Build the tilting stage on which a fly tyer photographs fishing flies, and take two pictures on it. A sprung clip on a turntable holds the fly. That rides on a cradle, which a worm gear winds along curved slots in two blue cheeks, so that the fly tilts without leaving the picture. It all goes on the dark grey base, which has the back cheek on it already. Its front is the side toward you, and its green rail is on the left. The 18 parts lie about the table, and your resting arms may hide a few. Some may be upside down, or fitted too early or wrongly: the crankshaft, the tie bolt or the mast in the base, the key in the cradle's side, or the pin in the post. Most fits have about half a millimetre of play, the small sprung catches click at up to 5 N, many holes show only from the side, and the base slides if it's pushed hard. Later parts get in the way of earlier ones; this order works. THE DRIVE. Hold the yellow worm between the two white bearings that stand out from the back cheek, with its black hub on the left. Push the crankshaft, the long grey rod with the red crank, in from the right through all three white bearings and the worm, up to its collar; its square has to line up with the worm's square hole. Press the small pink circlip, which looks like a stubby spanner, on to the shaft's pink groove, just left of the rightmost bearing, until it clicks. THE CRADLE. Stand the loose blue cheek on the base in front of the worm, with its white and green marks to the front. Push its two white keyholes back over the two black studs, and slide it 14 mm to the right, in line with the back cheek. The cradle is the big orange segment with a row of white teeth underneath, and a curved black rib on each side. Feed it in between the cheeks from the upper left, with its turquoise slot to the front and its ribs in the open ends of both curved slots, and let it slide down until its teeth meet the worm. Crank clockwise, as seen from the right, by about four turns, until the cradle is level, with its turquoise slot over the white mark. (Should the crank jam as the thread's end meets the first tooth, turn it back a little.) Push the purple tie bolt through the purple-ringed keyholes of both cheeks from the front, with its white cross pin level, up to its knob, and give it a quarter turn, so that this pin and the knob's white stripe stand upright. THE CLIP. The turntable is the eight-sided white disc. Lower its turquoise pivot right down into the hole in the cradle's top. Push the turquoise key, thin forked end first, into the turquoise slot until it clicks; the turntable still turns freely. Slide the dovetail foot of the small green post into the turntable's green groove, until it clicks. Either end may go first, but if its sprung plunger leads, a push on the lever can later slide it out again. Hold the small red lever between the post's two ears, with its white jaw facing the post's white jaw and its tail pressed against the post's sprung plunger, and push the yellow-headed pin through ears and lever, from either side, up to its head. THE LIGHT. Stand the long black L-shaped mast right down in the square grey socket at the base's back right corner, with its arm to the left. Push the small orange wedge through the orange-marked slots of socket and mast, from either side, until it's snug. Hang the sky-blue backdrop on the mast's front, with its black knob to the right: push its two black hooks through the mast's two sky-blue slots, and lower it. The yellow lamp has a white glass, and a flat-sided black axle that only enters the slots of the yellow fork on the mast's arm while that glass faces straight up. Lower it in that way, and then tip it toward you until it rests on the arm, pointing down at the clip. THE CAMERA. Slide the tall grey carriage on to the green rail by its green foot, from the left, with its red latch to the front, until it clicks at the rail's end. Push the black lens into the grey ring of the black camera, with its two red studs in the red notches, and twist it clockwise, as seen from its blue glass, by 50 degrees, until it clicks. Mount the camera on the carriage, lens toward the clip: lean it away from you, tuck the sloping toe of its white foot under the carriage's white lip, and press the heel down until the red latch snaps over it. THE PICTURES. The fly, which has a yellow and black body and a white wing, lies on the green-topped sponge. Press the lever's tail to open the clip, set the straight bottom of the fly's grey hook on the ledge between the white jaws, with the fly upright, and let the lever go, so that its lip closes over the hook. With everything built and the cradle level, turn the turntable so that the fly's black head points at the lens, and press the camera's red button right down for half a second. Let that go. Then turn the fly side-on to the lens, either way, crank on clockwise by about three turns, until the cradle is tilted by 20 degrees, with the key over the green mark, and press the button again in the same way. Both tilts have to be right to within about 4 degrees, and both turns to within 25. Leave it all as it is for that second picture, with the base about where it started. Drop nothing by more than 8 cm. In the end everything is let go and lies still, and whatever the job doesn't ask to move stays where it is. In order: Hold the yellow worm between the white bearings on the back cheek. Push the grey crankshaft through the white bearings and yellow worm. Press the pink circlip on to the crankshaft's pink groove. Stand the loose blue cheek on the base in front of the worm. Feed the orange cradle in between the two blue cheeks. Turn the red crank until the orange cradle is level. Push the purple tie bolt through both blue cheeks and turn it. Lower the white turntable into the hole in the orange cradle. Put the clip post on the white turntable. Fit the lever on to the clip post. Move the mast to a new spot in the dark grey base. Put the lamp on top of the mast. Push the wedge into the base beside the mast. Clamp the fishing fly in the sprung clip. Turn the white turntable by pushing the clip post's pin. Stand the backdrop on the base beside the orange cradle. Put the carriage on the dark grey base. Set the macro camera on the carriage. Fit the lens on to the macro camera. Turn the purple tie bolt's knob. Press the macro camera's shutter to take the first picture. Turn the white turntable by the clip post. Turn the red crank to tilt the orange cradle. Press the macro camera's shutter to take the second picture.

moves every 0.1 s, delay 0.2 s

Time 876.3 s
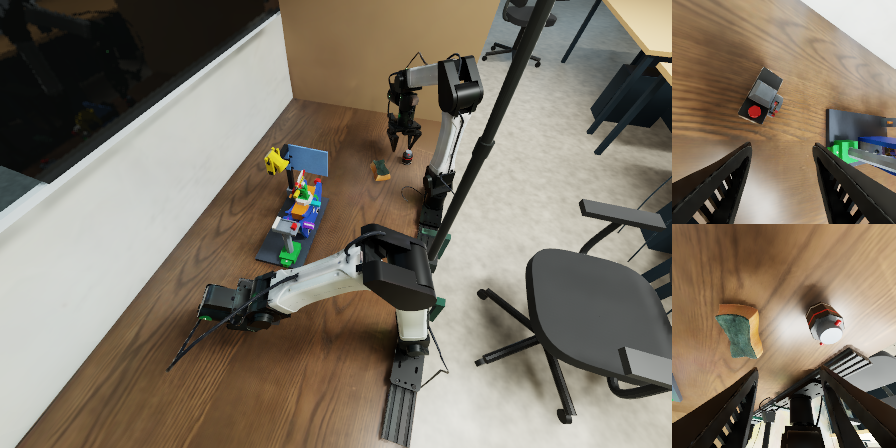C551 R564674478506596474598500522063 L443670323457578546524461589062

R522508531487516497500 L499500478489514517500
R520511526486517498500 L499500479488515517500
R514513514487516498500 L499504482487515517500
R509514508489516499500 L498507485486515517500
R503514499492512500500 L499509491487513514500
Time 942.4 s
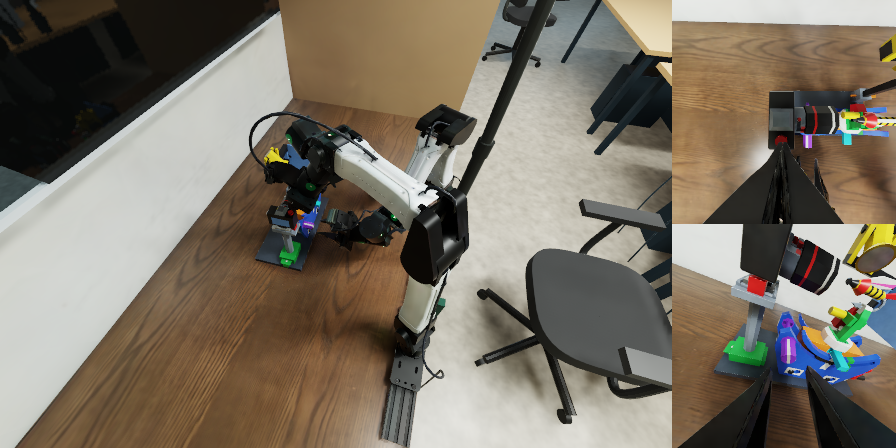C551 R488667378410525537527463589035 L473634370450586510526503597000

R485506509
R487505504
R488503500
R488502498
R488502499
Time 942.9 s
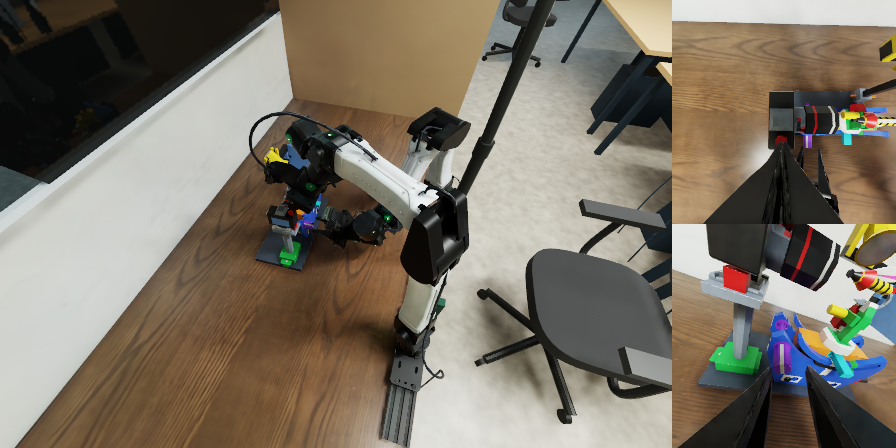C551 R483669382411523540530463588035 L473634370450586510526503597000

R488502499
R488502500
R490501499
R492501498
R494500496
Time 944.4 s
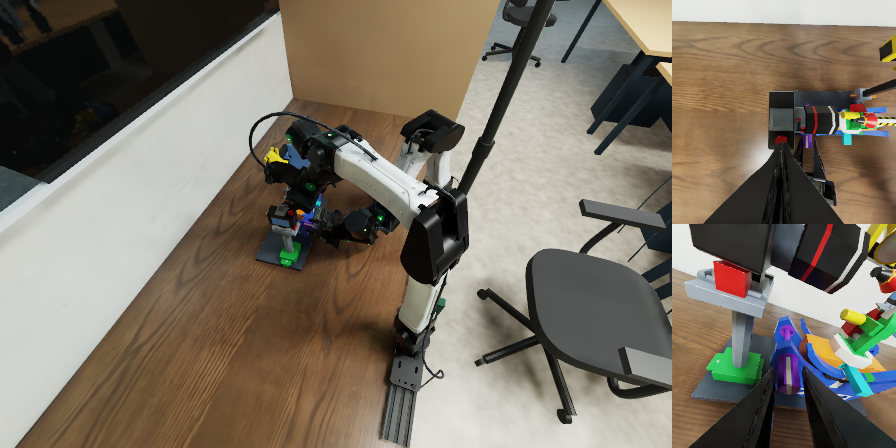C551 R479670382411524538528463589028 L473634370450586510526503597000

hold
R500499501499500501495
R500499501499500501495
R500499500500500501495
R501499500500500501495
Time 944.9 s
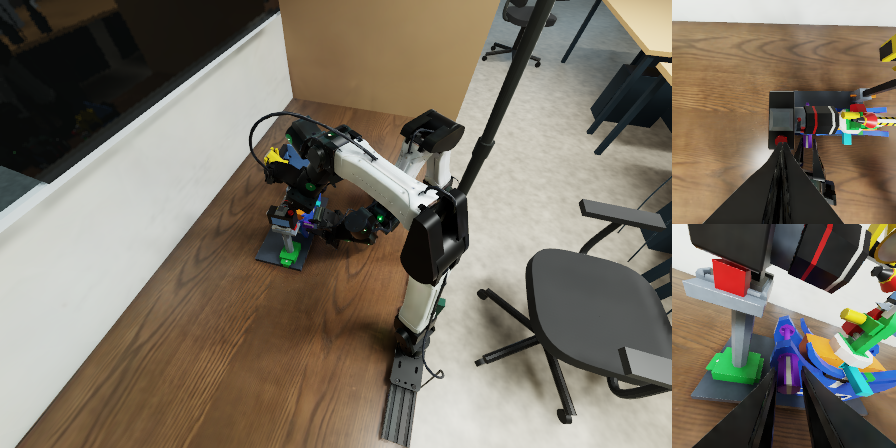C551 R479670382411524538528464589024 L473634370450586510526503597000

R501500500500500500495
R501500501500500500495
R501500501501500500495
R501500501501500500495
R501500501501500500508
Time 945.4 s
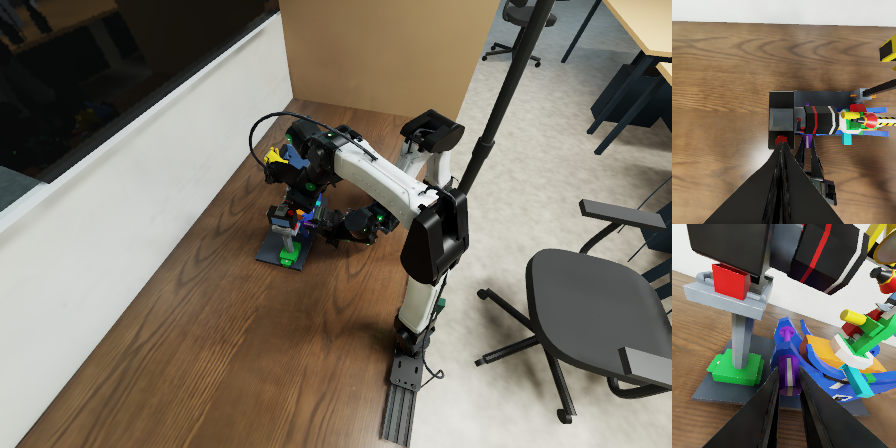C551 R478670382411524538528464589019 L473634370450586510526503597000

hold
hold
hold
hold
R501500501497501501500
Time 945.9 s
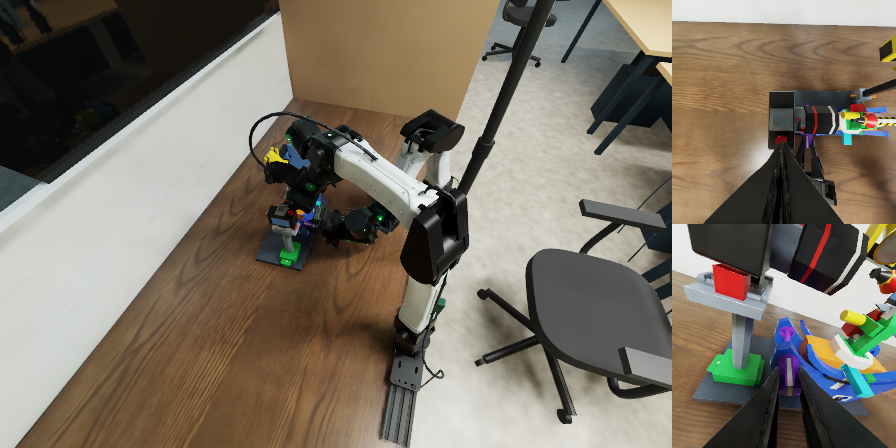C551 R478670382410524537528464589019 L473634370450586510526503597000

R500500501494501502500
R501501501488501503500
R501501501483500504500
R501501500480500505500
R501501500478499505500
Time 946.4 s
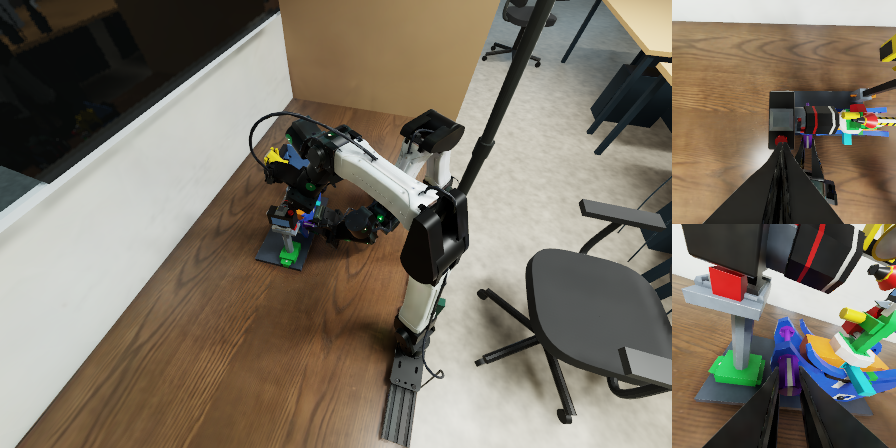C551 R478670382410524536529471591019 L473634370450586510526503597000

R501501500479499505500
R501501501480499504500
R501501501484499503500
R501501501486499502500
R501501501490499501514
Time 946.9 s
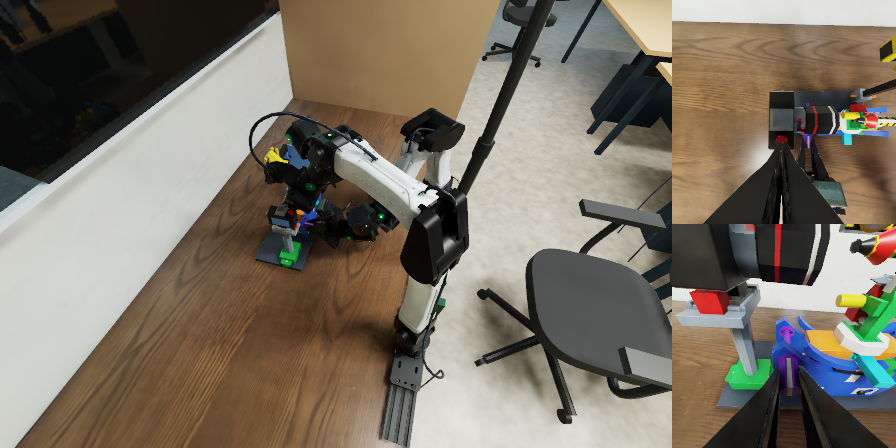C551 R478670381408525530530494595019 L473634370450586510526503597000

R501500501493500500500
R501499500496499500496
R500498498497499500495
R500498499497499500495
R500497499
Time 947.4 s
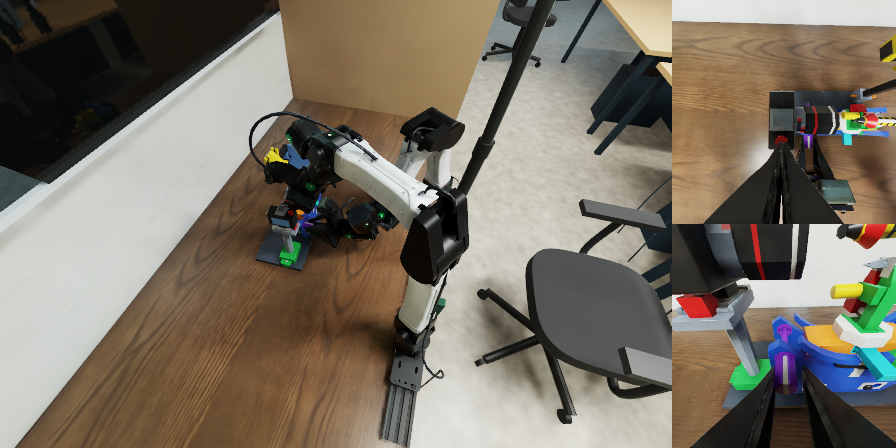C551 R478670382408527529530500595024 L473634370450586510526503597000

R500497499
R500497500
R500498500
hold
R500500500500500500511
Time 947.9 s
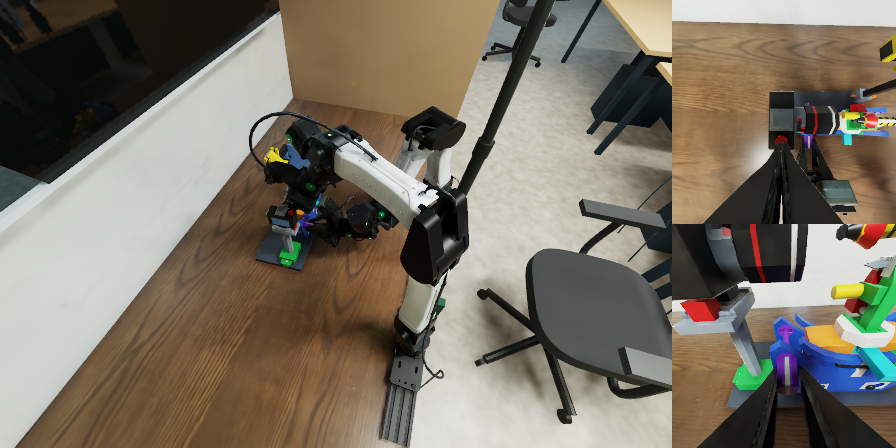C551 R478670382408527528530503595023 L473634370450586510526503597000

R500500500500500500511
R500500500500500500506
hold
hold
hold
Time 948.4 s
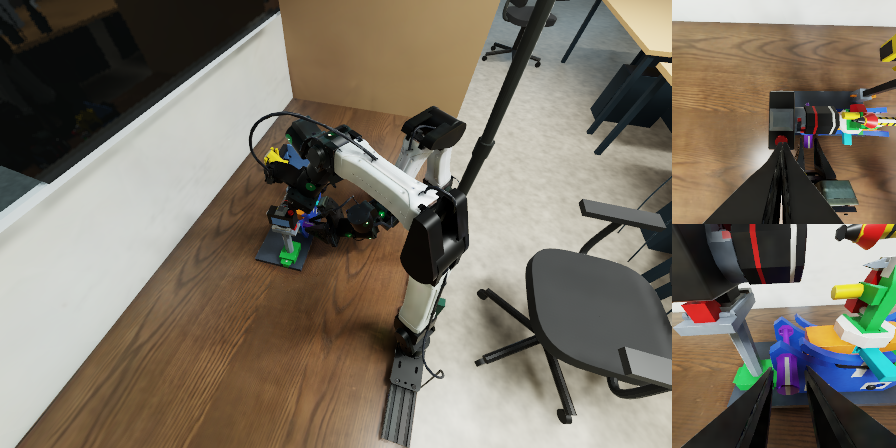C551 R478670382408527528530503595033 L473634370450586510526503597000

R505499498
R510498496
R514496495
R516495494
R516495492
R512496494
R511497496
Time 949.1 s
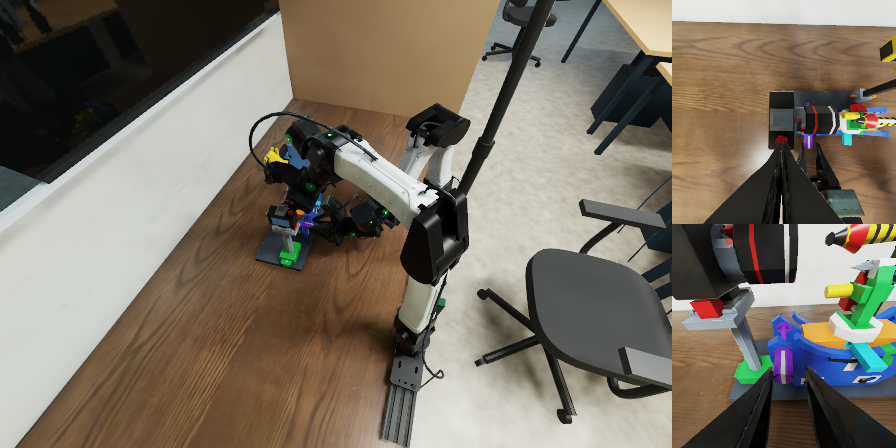C551 R482669381408528527529503596033 L473634370450586510526503597000

R511497496
R512497495
R512496495
R512496495
R509497496
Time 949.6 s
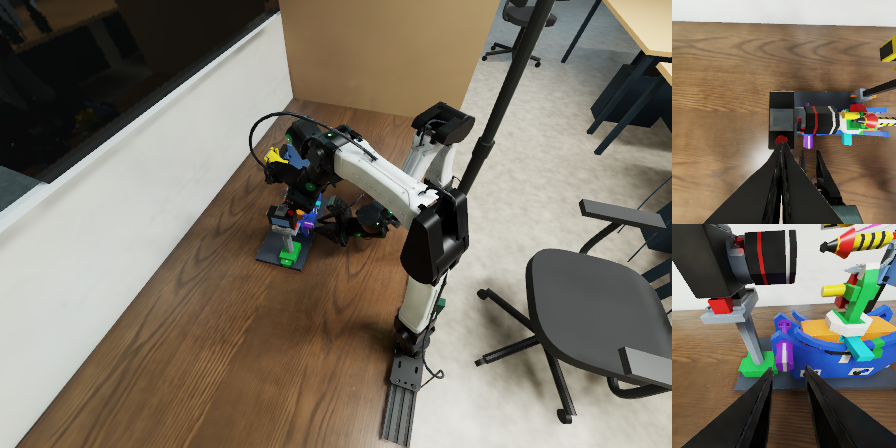C551 R486668380408528527529503596033 L473634370450586510526503597000

R506498497
R505499498
R504500498
R503500498
hold
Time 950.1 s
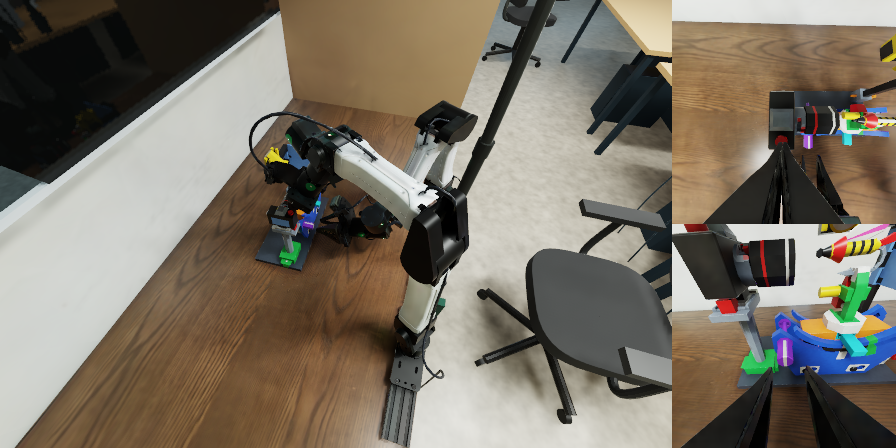C551 R487667380408528528530503595033 L473634370450586510526503597000

hold
hold
hold
hold
R499498506500499499500 L501502499
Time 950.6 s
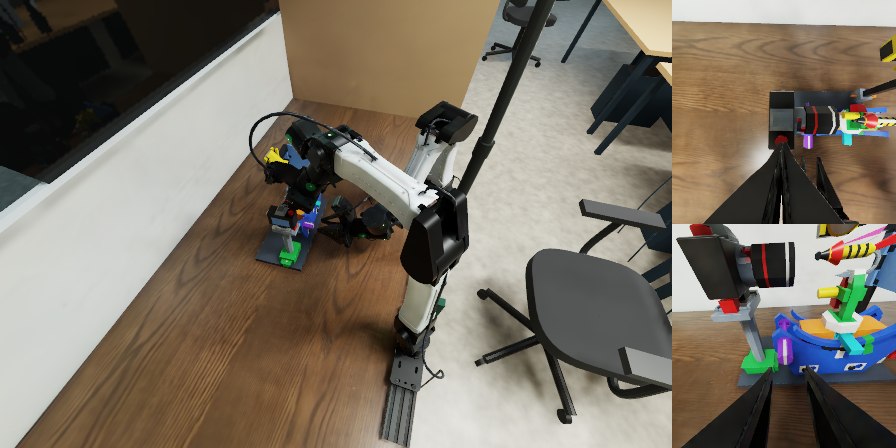C551 R488667380408527529531503595033 L473634370450586510526503597000

R498495513 L501503498
R499488521500495498495 L501504498
R499482527501491497495 L501501498
R500479527503489497495 L501499498
R500482521504487498495 L501498498
R500488515505486498495 L501497499
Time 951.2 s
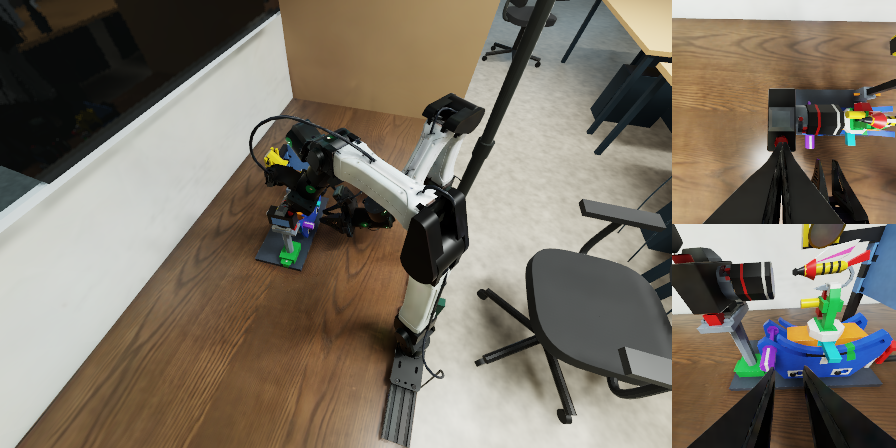C551 R489661389407528526528504596028 L473636370451586509525504597000

R499493511505488497495 L502497499
R499493508504489498495 L502497499
R499494506504490499495 L502497499
R499496506503492499495 L502497499
R499499503503494498495 L501497499
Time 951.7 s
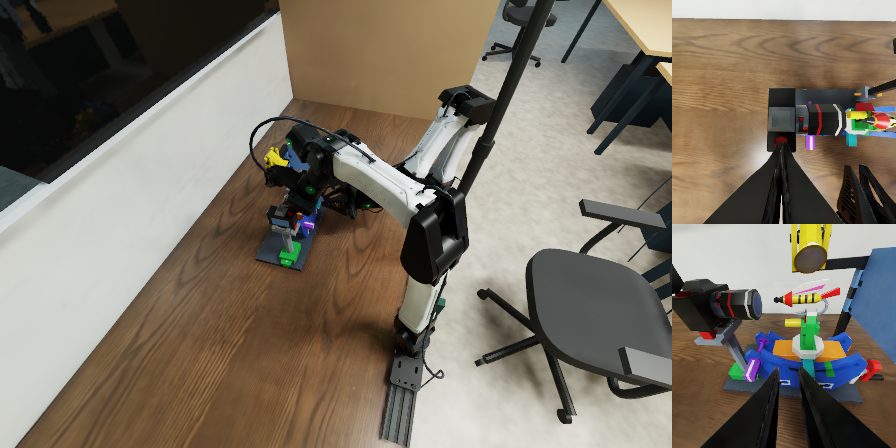C551 R490656395405527517518502598019 L473637370450586509525504597000

R498500500502495498495 L501498499
R498502500502496499495
R498502501502497499495
R498502502502498499495 L501500500
R497500502501498499495 L501501500
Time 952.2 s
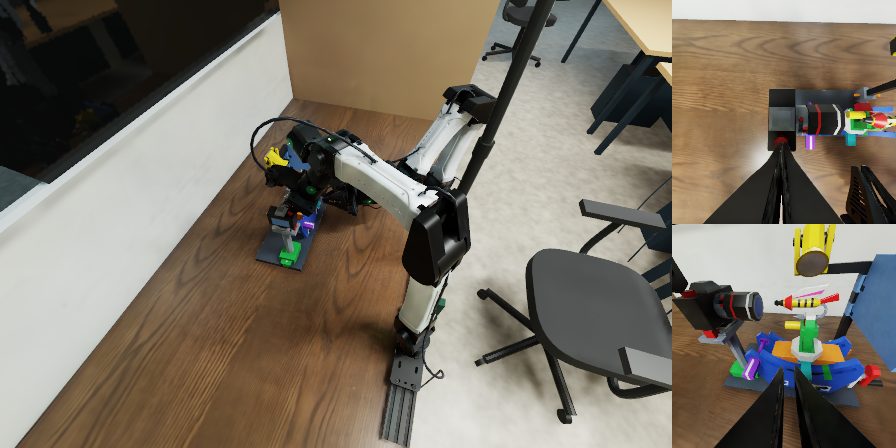C551 R491656395405528514514500599009 L473636370450586510525504597000

R498500501501498500495
L500502500
L500502501
L500503501
R500500500500501500508 L500503500
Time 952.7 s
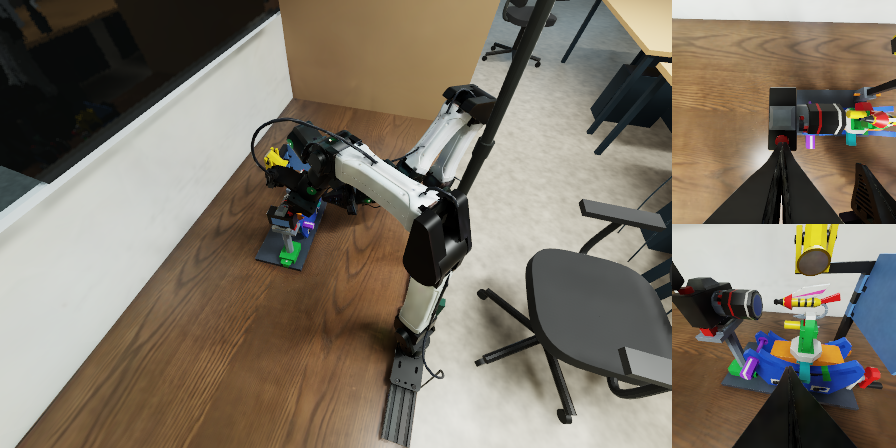C551 R490656396405528512513499599000 L473636369450586510525504597000

L500504500
L500505500
L500506500
L500506500
L500506500
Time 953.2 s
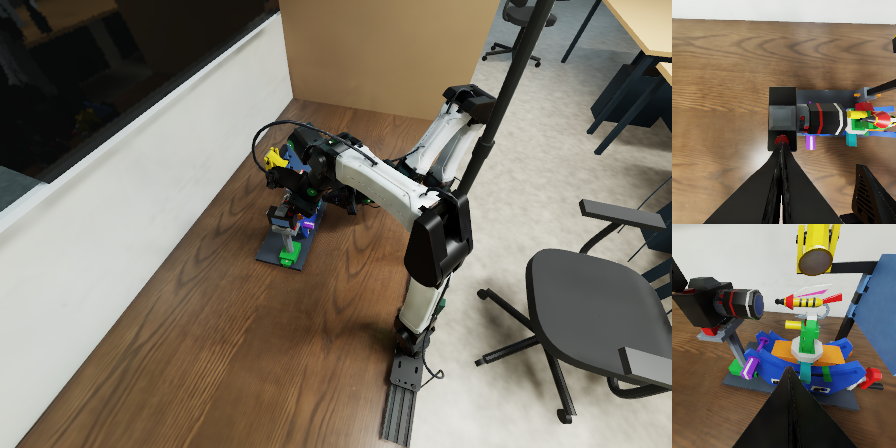C551 R490656395405528512512499599000 L473637369449586511525503597000

L500505500
L500505500
L500505500
L500505500
L500505500
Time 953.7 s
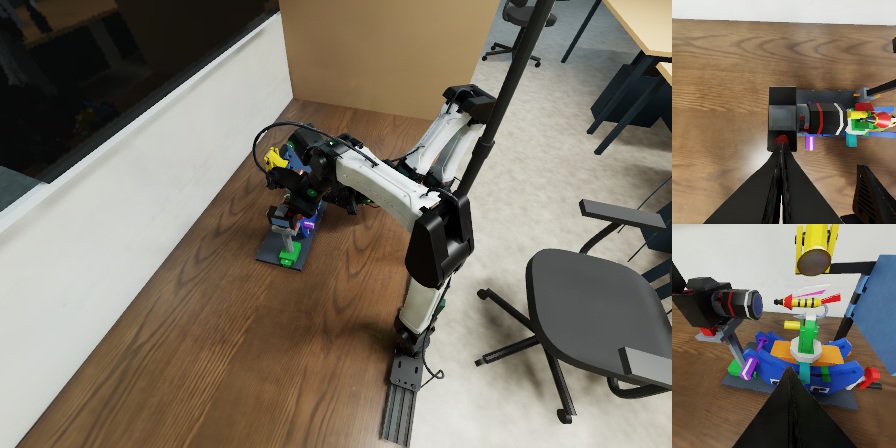C551 R490656396405528513513498599000 L473637369449585511525503597000

L500505500
L500505500
L500505500
L500505500
L500505500
L500505500
L500504500
L500504500
L500504500
L500504500
L500504500
L500504500
L500504500
L500504500
L500504500
L500499500
L499495500500500499500
L498490500
L496486501501500499500
L496486502
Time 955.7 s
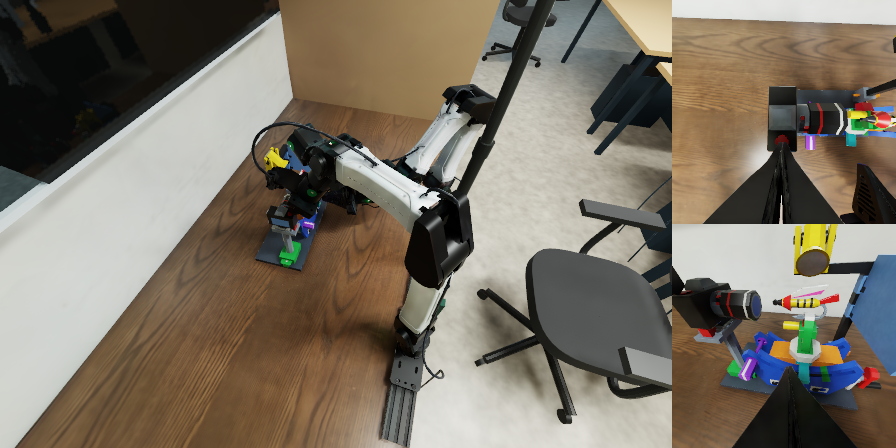C551 R490656396405528513514499599000 L473637369450586511525502597000

L496486502
L497486502
L497486502501500503500
L497486502501500503500
L497487502501500503500
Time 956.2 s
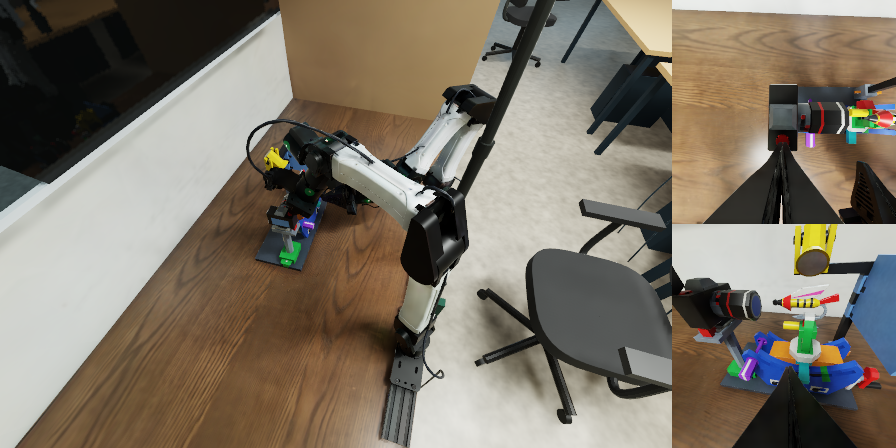C551 R490656396405528513514499599000 L473637369453588510525503597000

L497489501501500503500
L498492501
L499492500
L499493500
L500495500
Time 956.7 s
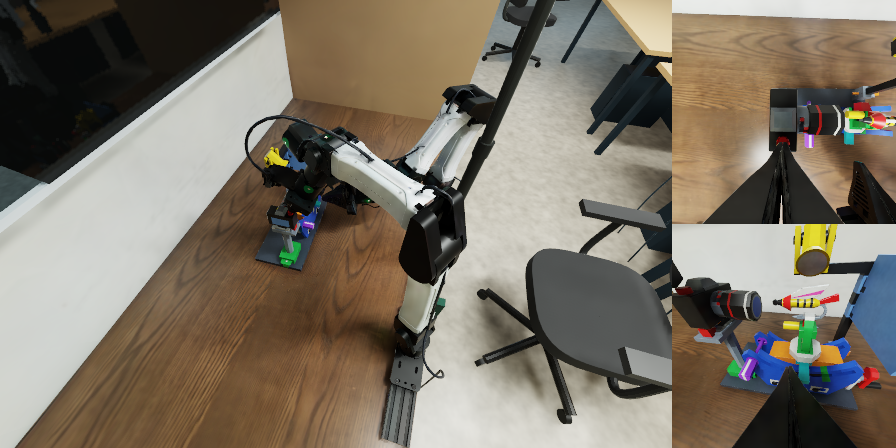C551 R490656396405528513514499599000 L472635370452587510525503597000

L501496500
L501497500
L501497500
L501498500
L501498500
L501498500
L501498500
L501498500
L501498500
L501498500
hold
R498501504500503500500
R495502507500507500500
R492504514500514500500
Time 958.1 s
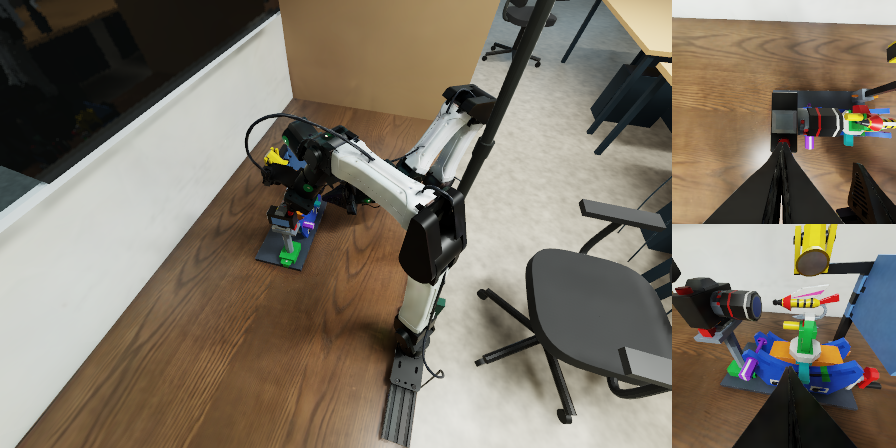C551 R490656396405528513514499599000 L472635369451587510525503597000

R489504520499520501500
R493502517499517501500
R495502518499517501500
R496501518499516501500
R496501516499515502500
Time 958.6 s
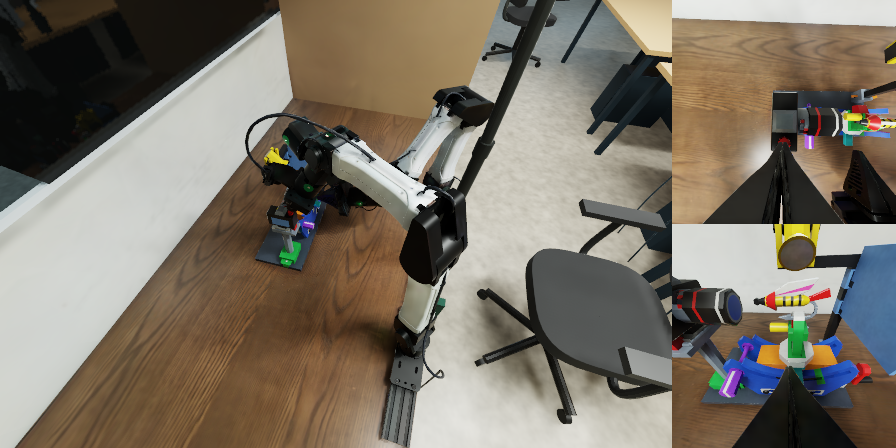C551 R486658400409529529530498595000 L472634369451587510525503597000

R496501516499513502500
R497501515500512501500
R498501512500509501500
R497500511500507501500
R495501510500505501500
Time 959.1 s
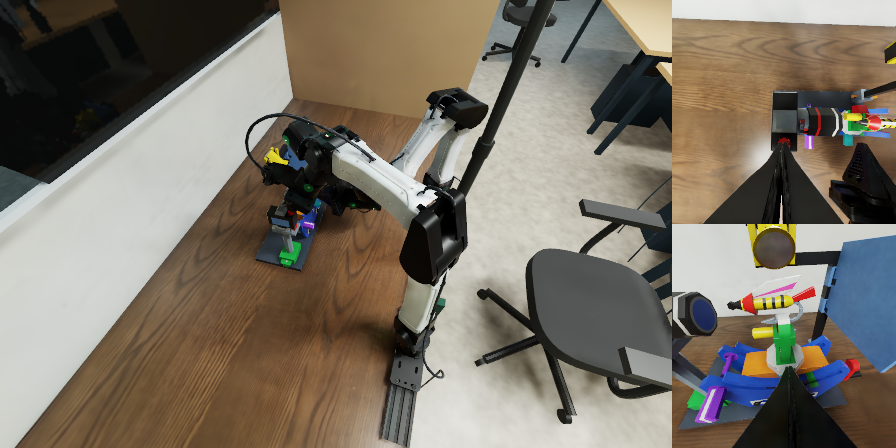C551 R483659404413529541542498591000 L472634369451587510525503597000

R493501510500504501500
R494502511500503501500
R496500509
R498499506
R499499504
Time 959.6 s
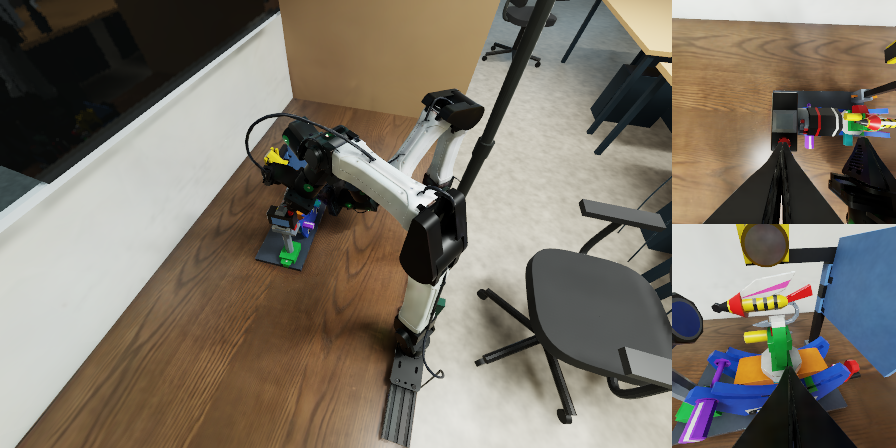C551 R481660406415529543545499589000 L472634369451587510525503597000

R499499504
R499499504
R499500503
R500500502
hold
hold
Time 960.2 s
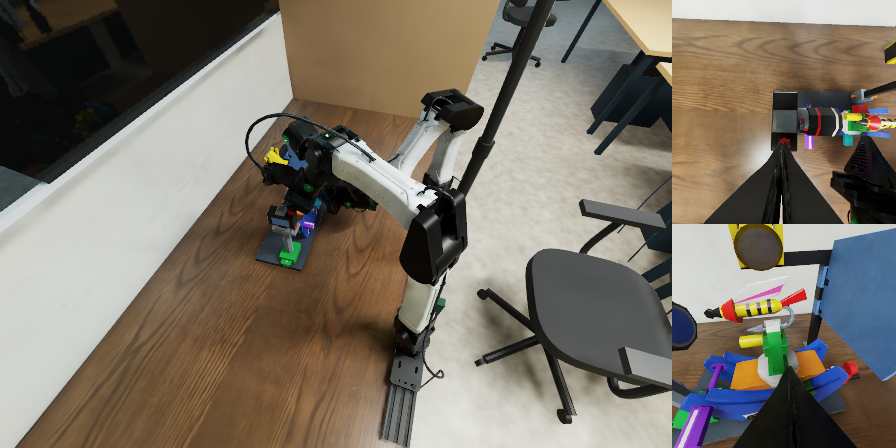C551 R481659407415528544546499589000 L472634369451587510525503597000

hold
R497502503
R494503506
R492504505
R493503503
R494501499
R494499497
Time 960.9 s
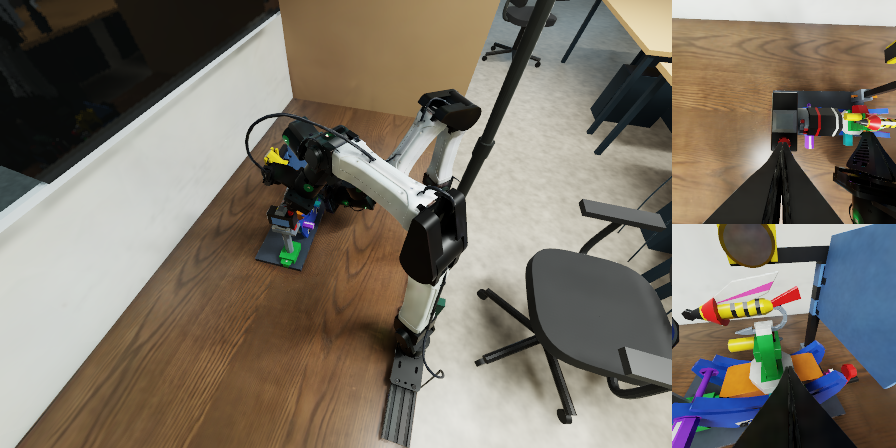C551 R479660409415528545547498589000 L472634369451587510525503597000

R495499495
R497499494
R498500493
R499500492
R500500492
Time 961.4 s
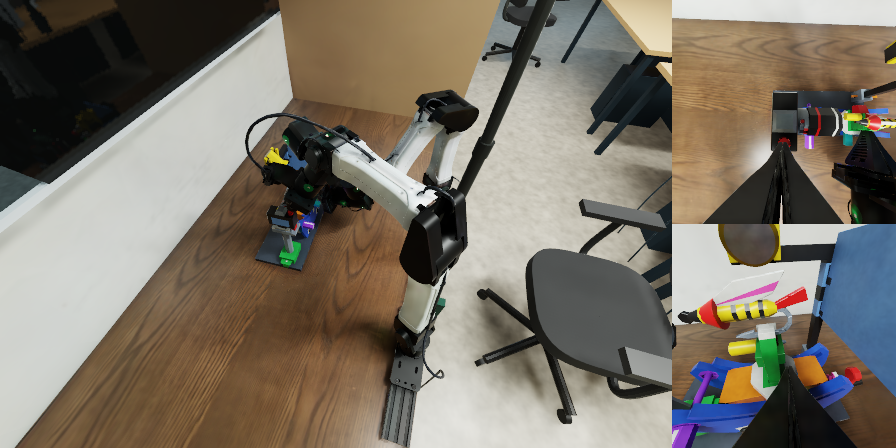C551 R478660409415528545546499589000 L472634369451587510525503597000

R500499492
R501500491
R501501491
R502501491
R501501490
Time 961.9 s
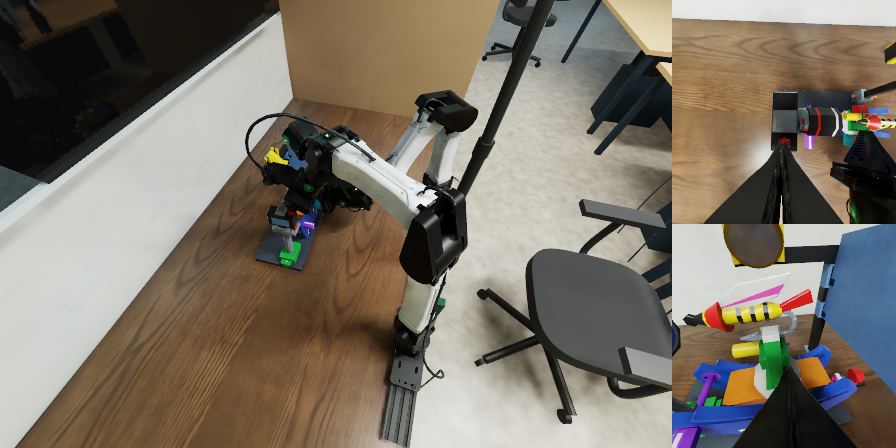C551 R477660408415528545546499589000 L472634369451587510525503597000

R501501490
R500500489
R500501488
R499501487
R498501487
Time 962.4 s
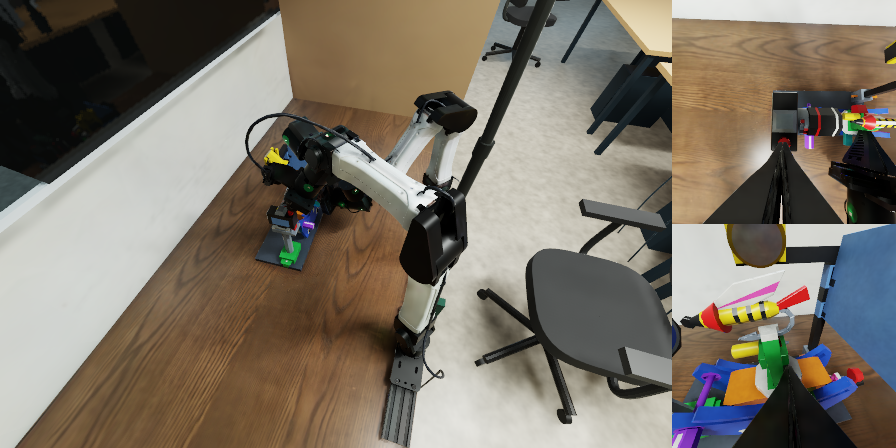C551 R477660408416528546548497588000 L472634369451587510525503597000

R498501486
R498501485498497500500
R497500485498497500500
R497500485498497500500
R497500485498497501500
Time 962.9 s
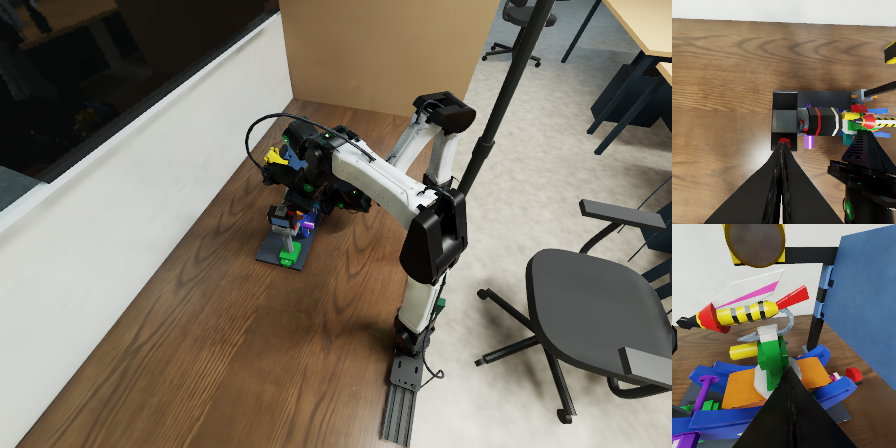C551 R477660408417527548549497587000 L472634369451587510525503597000

R497500484497496501500
R496500484497496501500
R497500484497496501500
R497500484497495501500
R500499482497495500500
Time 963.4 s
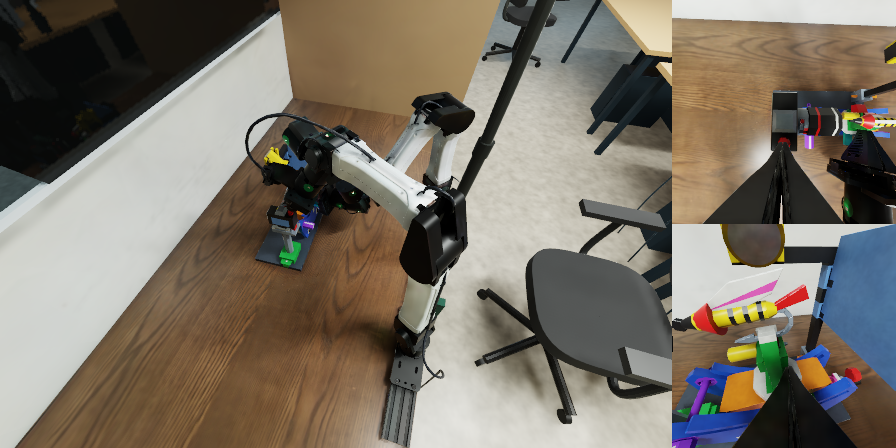C551 R476660408418527550551496586000 L472634369451587510525503597000

R503498480497495500500
R507497480497495501500
R510495484498496501500
R511494484498496501500
R512494484497496501500
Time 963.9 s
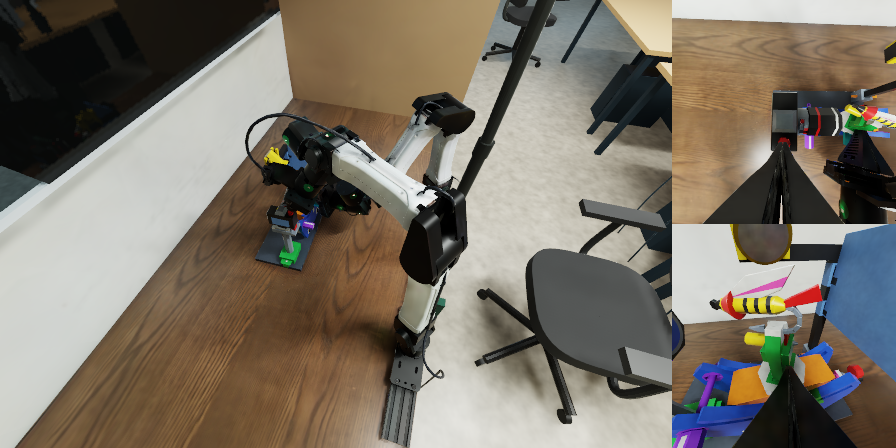C551 R477661406417528549550496586000 L472634369451587510525503597000

R513493491497498501500
R513493496
R514493498
R514494499
R513496502
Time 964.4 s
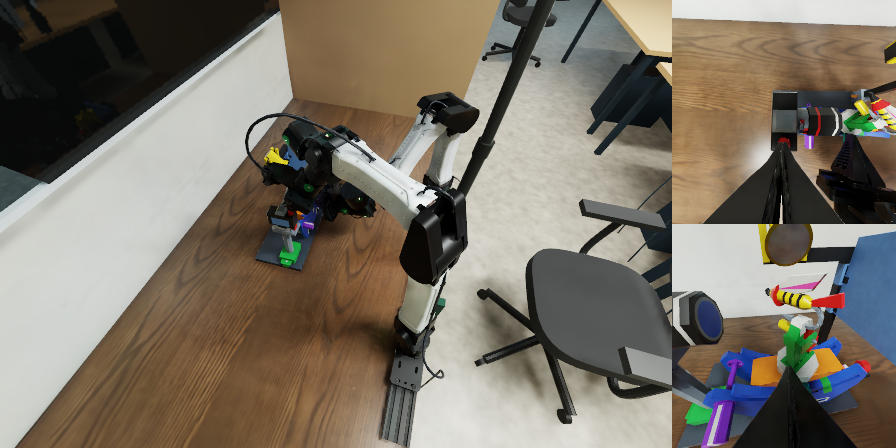C551 R479659400415529543545498589000 L472634369451587510525503597000

R511497504
R510497506500503501500
R510497506501503501500
R510497506501503501500
R510497506501503501500
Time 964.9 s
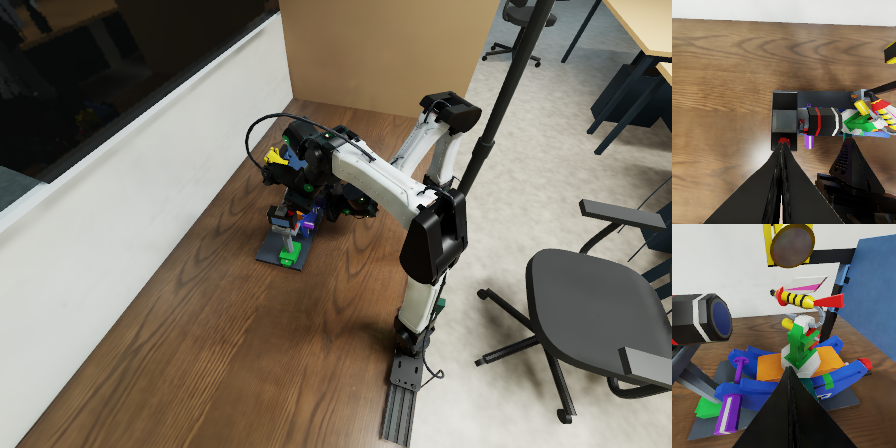C551 R480659399414529543544499590000 L472634369451587510525503597000

R507497505
R504498503
R502500502
hold
hold
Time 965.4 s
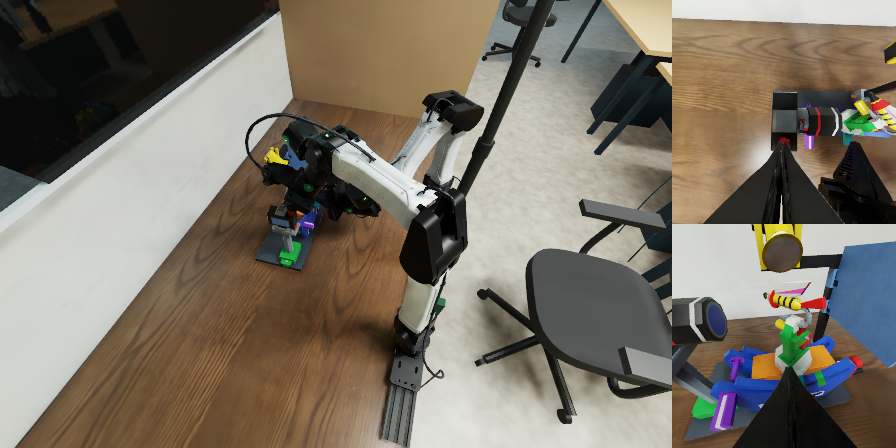C551 R482658400415528545547499588000 L472634369451587510525503597000

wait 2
R499501503500496499516
R499502507500492499516
R498503507500487498528
R496504507500483496520
R495506505501480495529
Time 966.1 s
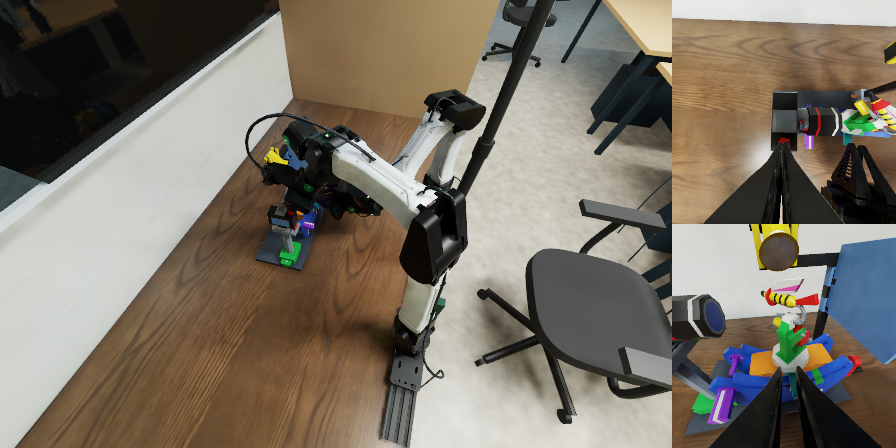C551 R484658402413528541543500590026 L472634369451587510525503597000

R494505502501478495520
R493506500501476495516
R493506499500475495507
R493505497500476496507
R494504494500478497505
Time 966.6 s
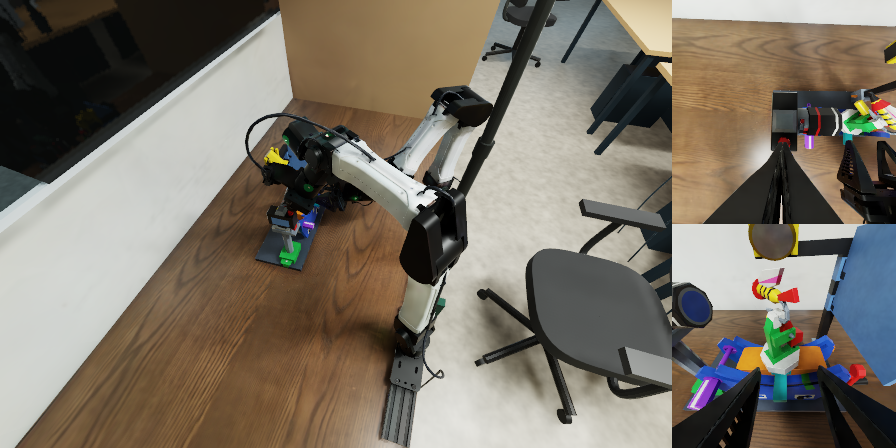C551 R483661407409534523524499597060 L472634369451587510525503597000

R492503492501483499500
R491502492501487500500
R491503494501491500500
R490506497501494499500
R488507499501496499500
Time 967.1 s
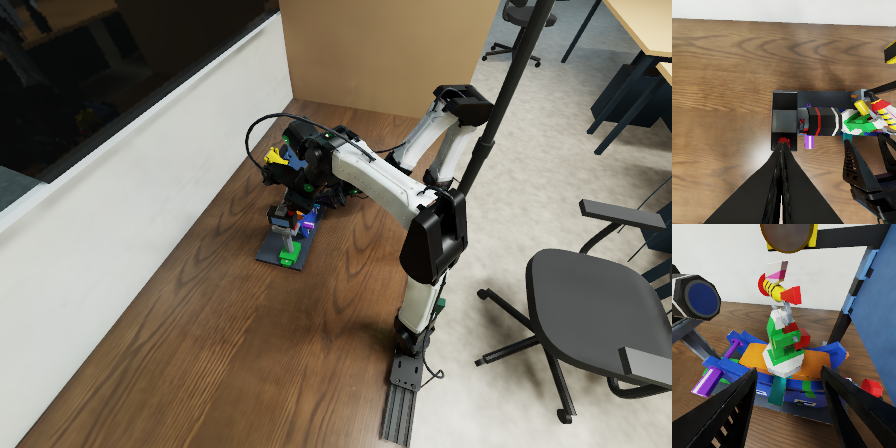C551 R482661406407536508508500600065 L472634369451587510525503597000

R486506500501497499500
R485502500
R486498499501497501500
R488497500501497502500
R489497500
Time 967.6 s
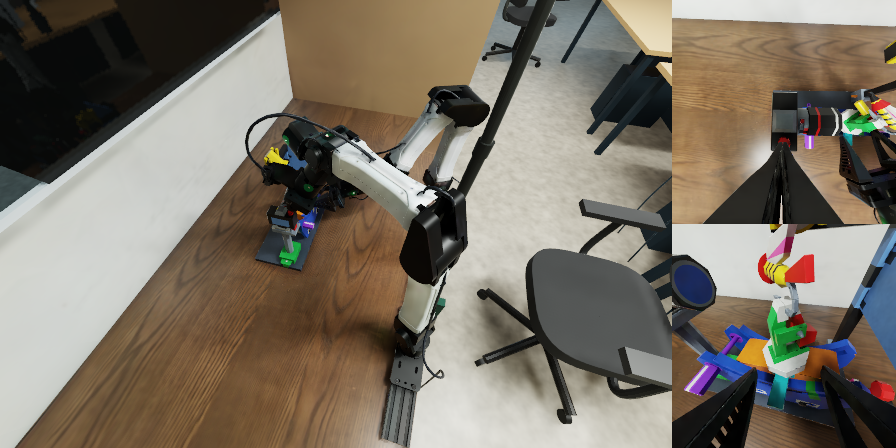C551 R481664405408538506507499600065 L472634369451587510525503597000

R490498500
R491499500
R491499500
R493498500
R495498499
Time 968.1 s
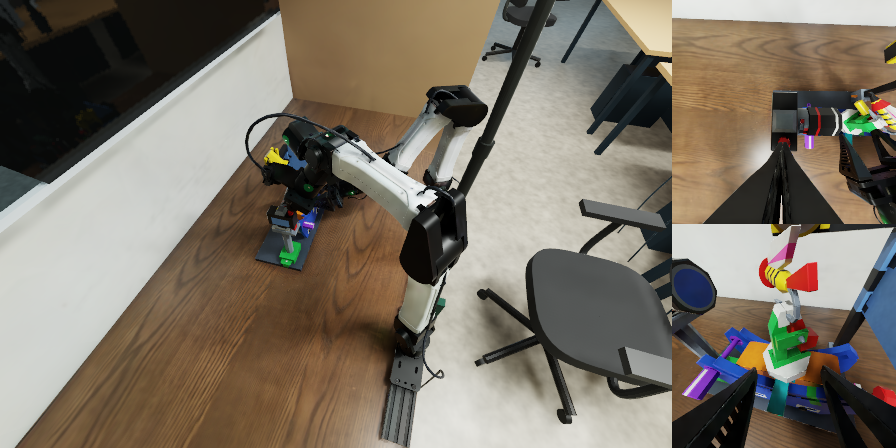C551 R479664406407537506506499600065 L472634369451587510525503597000

R497498499
R499500500
hold
hold
hold
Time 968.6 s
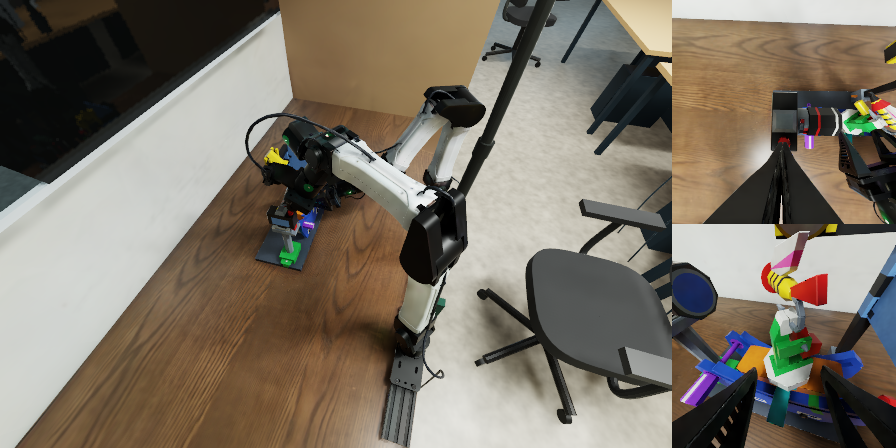C551 R478663405407536504504498600065 L472634369451587510525503597000

hold
R498501500
R496502499
R495502499
R494501499
R494501499
R493501499
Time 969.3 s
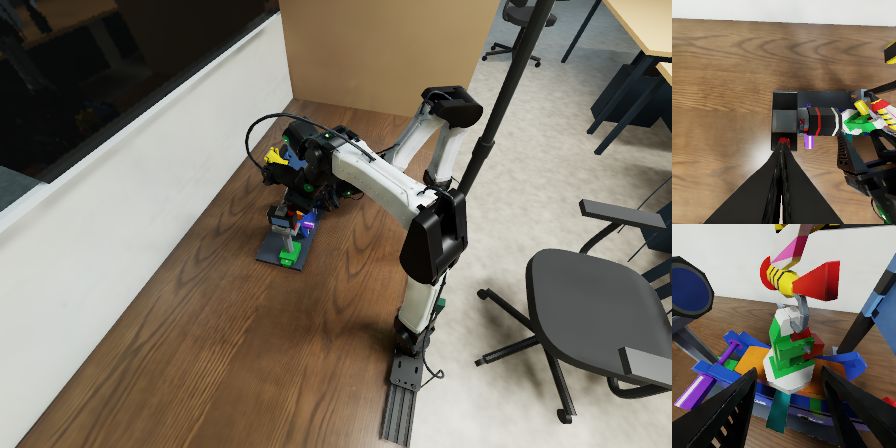C551 R477664405407537504504498600065 L472634369451587510525503597000

R495500500
R498499500
R499499501
hold
hold
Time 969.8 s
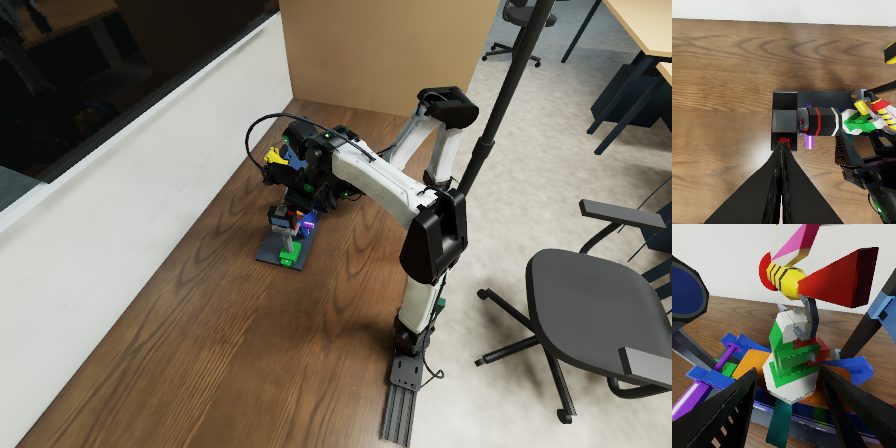C551 R475665405407536505504498600065 L472634369451587510525503597000

R500499500500499500495
R500499500500499500495
hold
hold
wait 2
R500499500500500500495
